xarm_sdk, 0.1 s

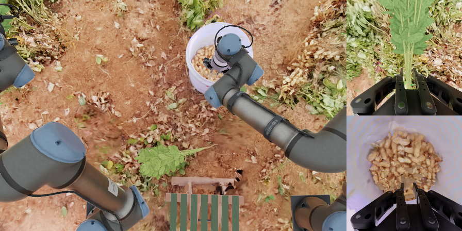R 637 -59 111, 0 0 -100, -36 -93 0, 26. L 708 810 295, 33 44 -84, 23 -90 -38, 26. Camera 270 158 1304, 14 -2 -99, -3 -100 1
right.set_servo_cartesian([636.5, -58.7, 110.9, -179.9, 0.3, -21.4])
right.set_gripper_position(250)
left.set_servo_cartesian([708.3, 810.0, 295.3, -155.7, -23.6, 4.4])
left.set_gripper_position(256)

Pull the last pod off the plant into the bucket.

right.set_servo_cartesian([637.0, -57.8, 142.7, -179.8, 0.2, -21.3])
right.set_gripper_position(257)
left.set_servo_cartesian([704.2, 795.7, 323.3, -155.7, -23.6, 4.5])
left.set_gripper_position(364)
